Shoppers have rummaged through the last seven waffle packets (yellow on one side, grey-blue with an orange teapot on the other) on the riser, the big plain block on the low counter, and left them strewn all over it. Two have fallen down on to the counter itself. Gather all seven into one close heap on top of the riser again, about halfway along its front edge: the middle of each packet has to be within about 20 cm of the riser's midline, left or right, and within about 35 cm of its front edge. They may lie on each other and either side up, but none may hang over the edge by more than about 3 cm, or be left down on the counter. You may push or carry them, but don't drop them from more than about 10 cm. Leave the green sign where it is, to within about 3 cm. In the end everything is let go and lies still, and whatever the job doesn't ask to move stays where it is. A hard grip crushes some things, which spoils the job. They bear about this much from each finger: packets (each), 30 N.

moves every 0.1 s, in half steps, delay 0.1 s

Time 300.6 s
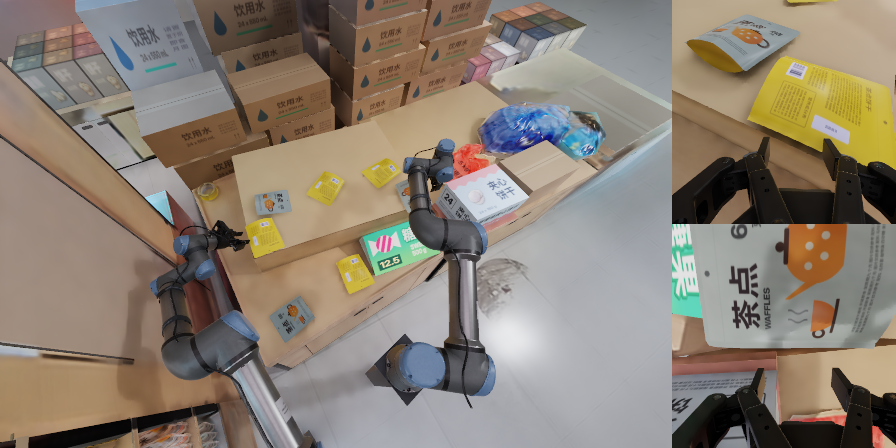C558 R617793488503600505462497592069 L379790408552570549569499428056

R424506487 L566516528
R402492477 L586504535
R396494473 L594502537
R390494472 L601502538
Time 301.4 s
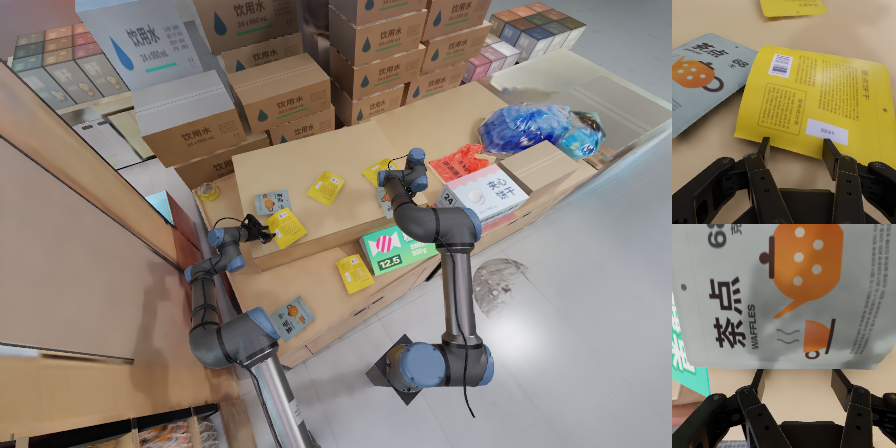C558 R583797479504600506461496592069 L410793420552570549569499428056

R391494473 L600500540
R391494473 L600500540
R390492472 L599500539
R400492476 L588500536
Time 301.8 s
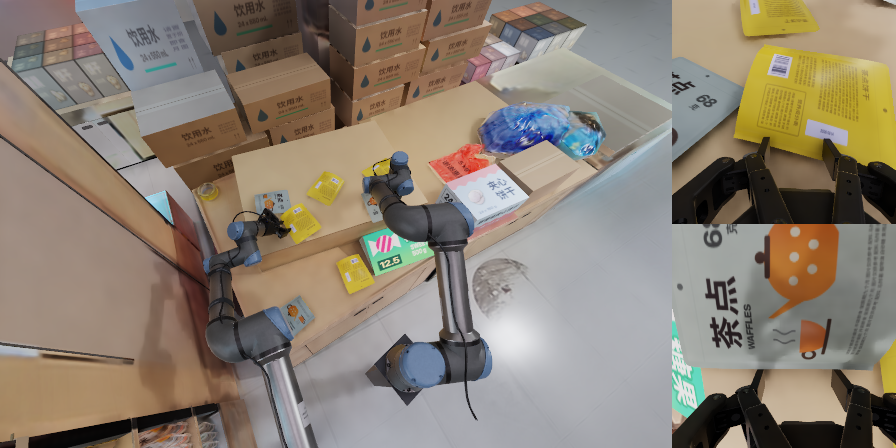C558 R563797473504600506461496592069 L429793427552570549569499428056

R410492479 L582500532
R439494486 L557502523
R457494489 L539502517
R482494496 L516500507
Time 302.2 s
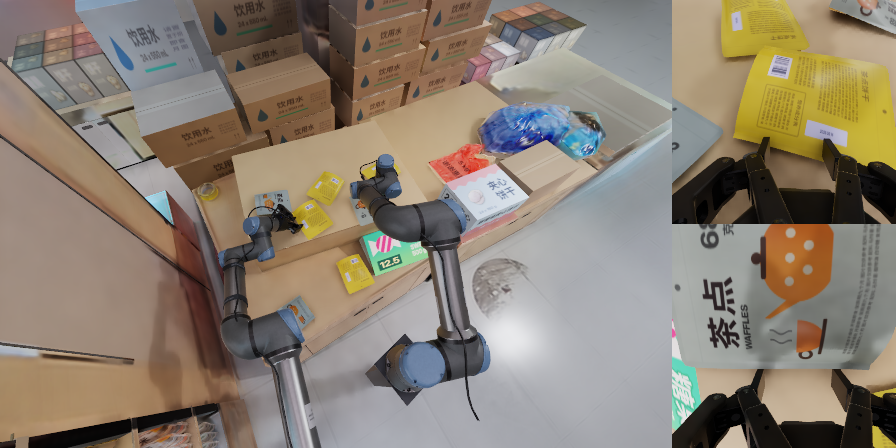C558 R549796469504600506461496592069 L442793433552570549569499428056

R490494499 L508500502
R498494501
R499494503 L498496501
R499494503 L498494501
